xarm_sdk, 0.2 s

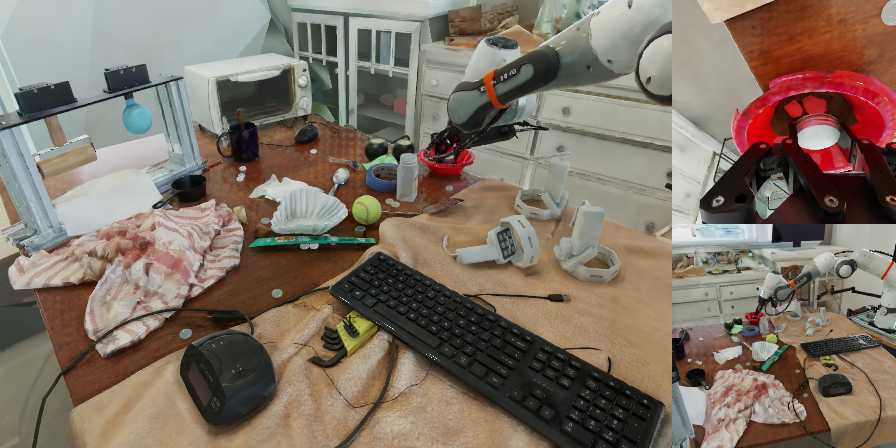R 699 -544 42, 35 -28 -90, 62 79 0, 43. Camera 361 530 509, 46 -72 -52, -85 -53 -3
arm.set_servo_cartesian([699.0, -543.7, 41.7, -179.7, 26.3, 141.9])
arm.set_gripper_position(412)

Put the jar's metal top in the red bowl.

arm.set_servo_cartesian([706.8, -552.3, 29.6, -180.0, 28.8, 141.8])
arm.set_gripper_position(22)
